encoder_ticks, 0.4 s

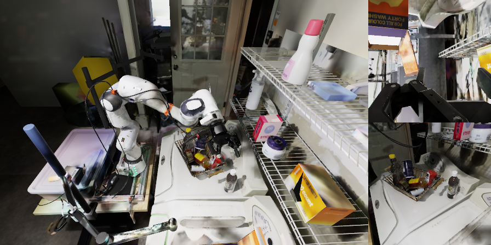R joints -4 -10 -19 -112 -67 132 84, 549 -378 431, 29 -83 -47, 95 32 2, 67. Camera 333 -837 1004, 3 78 -63, 100 -4 0
1999,1939,1836,774,1284,3553,3006,67

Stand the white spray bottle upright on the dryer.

2029,1881,1873,736,1290,3552,2975,66
